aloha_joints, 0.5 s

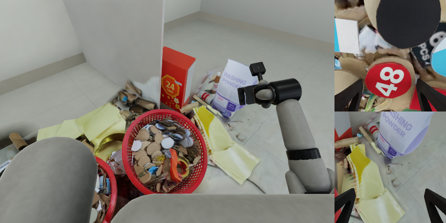R joints 0 20 4 -126 7 73 -1, 591 -284 477, 75 -13 -65, 2 -98 22, 89. L joints 13 44 14 -75 -31 22 -62, 316 539 169, 0 0 -100, -60 -80 0, 68. Torso joints 178. Base. Camera 65 60 914, 70 0 -72, 0 -100 0
[0.228, 0.770, 0.240, -1.308, -0.536, 0.390, -1.080, 0.75, -0.005, 0.349, 0.075, -2.203, 0.120, 1.268, -0.024, 0.99, 0.178, 0.000, 0.000, 0.000]

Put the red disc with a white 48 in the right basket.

[0.224, 0.763, 0.240, -1.306, -0.541, 0.390, -1.080, 0.76, -0.005, 0.349, 0.075, -2.203, 0.120, 1.268, -0.024, 0.98, 0.178, 0.000, 0.000, 0.000]
